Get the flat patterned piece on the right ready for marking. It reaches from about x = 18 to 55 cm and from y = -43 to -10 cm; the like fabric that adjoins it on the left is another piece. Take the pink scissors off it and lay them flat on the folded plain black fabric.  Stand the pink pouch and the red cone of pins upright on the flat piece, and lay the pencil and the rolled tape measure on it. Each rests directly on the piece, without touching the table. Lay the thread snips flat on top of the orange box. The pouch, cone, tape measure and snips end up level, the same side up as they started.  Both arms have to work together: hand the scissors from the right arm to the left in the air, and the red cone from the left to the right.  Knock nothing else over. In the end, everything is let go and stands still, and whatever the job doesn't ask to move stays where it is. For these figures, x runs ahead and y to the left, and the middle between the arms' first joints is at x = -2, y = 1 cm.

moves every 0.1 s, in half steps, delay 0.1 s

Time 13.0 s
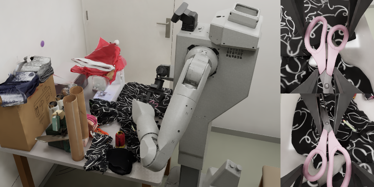C534 R520796657474573436407500538070e639781696 L514797645527571565592501462023e519757502

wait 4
R500500500500500500521
R500500500500500500521
R500500500500500500519
L503496501
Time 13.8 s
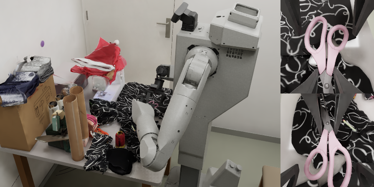C534 R520796657474573436407500538089e639781696 L514798645526571565593500462023e519757502

L503496501
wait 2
L491500478
L481500454
L475508426
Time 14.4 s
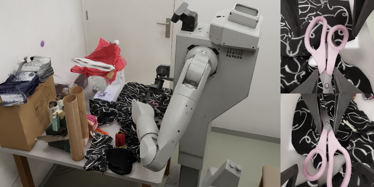C534 R520796657474573436407500538089e639781697 L513797643527570566592500461023e520753499

Re500494517 L471512411496496501490
R491502495500494500500e482496531 L478514408496494500490
R484508491503488497500 L482516408496492500490
R470506495506486500500 L486518411497490499490
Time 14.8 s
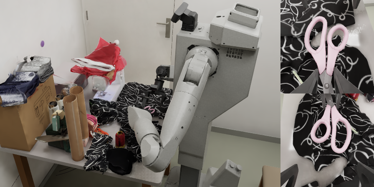C534 R519797655477573435406500533089e636781699 L507798626524571566594500465023e521740487

R467504492506484500500 L486520411498490501490
R470506489504482500500e438500544 L488522410497490499490
R468506489504482500500e438496549 L488522410496488500490
R465506499507484501500 L483522410496488500490
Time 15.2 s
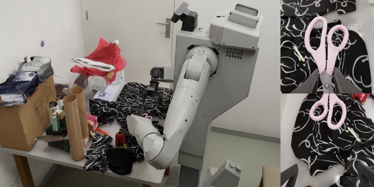C534 R514799651487574434402501521089e625782705 L503800611519570569596501473023e523724477

R464506495507484501500 L482522408496488500490
R463506489507482501500e431494537 L477522406497486499490
R467506481504480500500e428490540 L476520402496486500490
R461504490507480501500 L471522395496484500490
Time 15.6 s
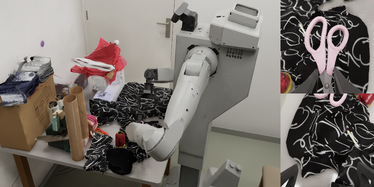C534 R509801647496577436400501508089e613781711 L498803595512570571598501483023e523706471

R456506498508482503500 L469520390496482500490
R459506489507482501500e423486529 L458520379496478500490
R461506479504480500500e422482531 L452520370495474498490
R459506484507478501500 L424508391496464500490
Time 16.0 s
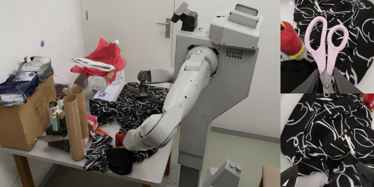C534 R504803643505579439400502493089e600779715 L489806574501569572600500499023e521689470

R451506496509478505500 L404498416496456501490e482442509
R452504487508478503500e416478516 L424516451496466501490e491492504
R455506475505476502500e411474519 L448538473498476501490
R452506478508474503500e409470515 L483552485499488496490
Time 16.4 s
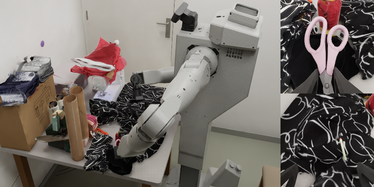C534 R497806640514582445403502477089e585776718 L472808562482570569597503523023e520684470

R444504488509476505500 L509552494
R452498489504482505500 L510532503
R468498485503488503500e444474510 L507524501
R487502490503494501500e466478518 L506516498
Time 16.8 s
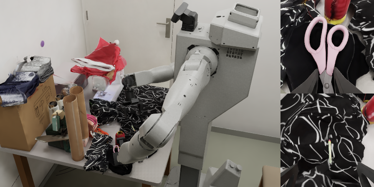C534 R489806637519584450407500464089e573772719 L474816562483571569597499525023e521691470

R493502503 L503508497
R484492513 L503504497
R494498507 L503502497
R497500503 L503502497
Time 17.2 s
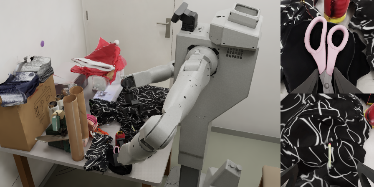C534 R489807637520585451407500463089e570771720 L473817562483571569597500525023e522693469

L503502497
hold
hold
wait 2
R501524491500500500460 L500500500500500500540
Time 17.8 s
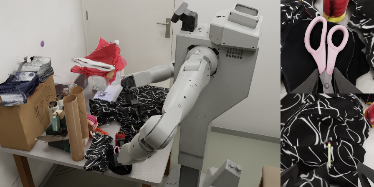C534 R489807637520585451407500463089e570771720 L474817562483571568597500525023e522692469

R501546480500500500460 L500500500500500500540
R505566474499500498460 L499476498501500502540
R512572465497500499479e499508487 L500454494498500501537
R513562473e498502494 L494430513500512500523
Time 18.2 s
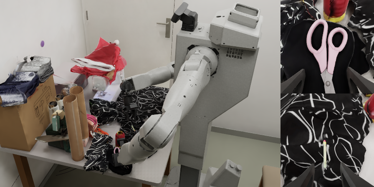C534 R487817634517585450406498465034e570772718 L474814561483571568597500525073e521689470

R510544492 L489420532503524501511
R496522501 L479440554508534503500
R497518499 L475466566508540503500
R502512495 L478488563507534501500
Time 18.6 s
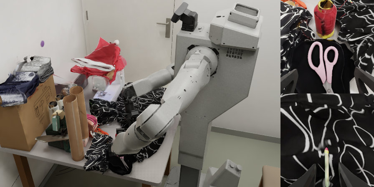C534 R488824633518585450406500465034e570772717 L472802569500570572600500500083e519686471

R503506497 L483496559508528499500
R504500494 L487496553506526500500
R502500495 L482494552507524501500
R502500495e491494506 L482490552508524499500
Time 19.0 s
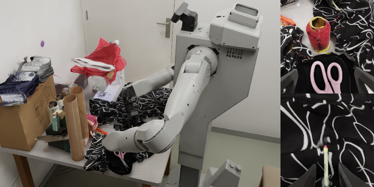C534 R488825634518585451406500465034e570772717 L471802579516568572598498479083e521704472

R502500495e491494506 L476488553507522501500
R503500497 L477488550507520501500
L483486548507520501500
L484490530505510502500
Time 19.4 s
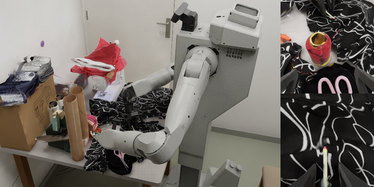C534 R488825633518585451406499465034e570772718 L468801587528565570593499464083e521718476

L487492516
L495496504
hold
hold
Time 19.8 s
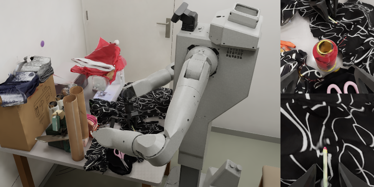C534 R488825633518585450407499465034e570772718 L466799589528565571593501463083e520723478

hold
hold
R502500499500500500466 L503520514
R502500499500500500466 L507542527
R501502502502500499481 L516556545
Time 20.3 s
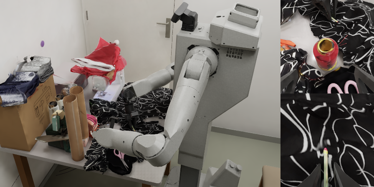C534 R488825632518585450407499464005e570772718 L466803590527566570593501463083e521726479

R501502502 L521554558
R503502501 L515536552
L506520543
L506510530
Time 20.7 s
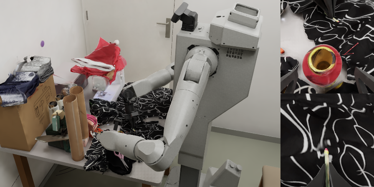C534 R489825632518585450406500465005e570772718 L471812599529564571593499463083e522737484

L502508521
L500504511
L498500505
hold
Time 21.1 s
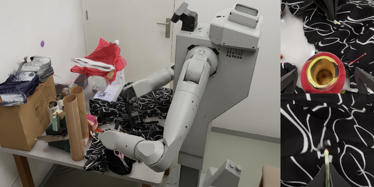C534 R489825632518585450406500465005e570772718 L471813601528565571593500463083e522739486

hold
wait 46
R499476503 L500500500499500498460
R497450508 L497500499499500498460
R504426522498502501496 L498498501502500499460
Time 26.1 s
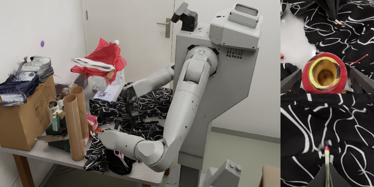C534 R490823633519585452407501464005e570771720 L470813602528565571593500463051e522739486

R508414536498506501496 L500500500500500500460
R529438557498514501496 L502502499500500500460
R547466568500518500496 L502500499500500500460
R561492572499520498496e586474569
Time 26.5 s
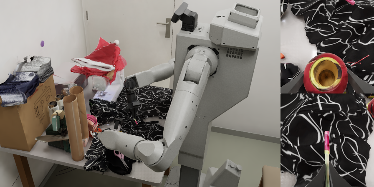C534 R492808643512585449404498473005e577767728 L470813602528565571593501463051e521739486

R571508570499520496496e593472564
R570512573501520497496
R568510572501520497496
R564506569499522498496
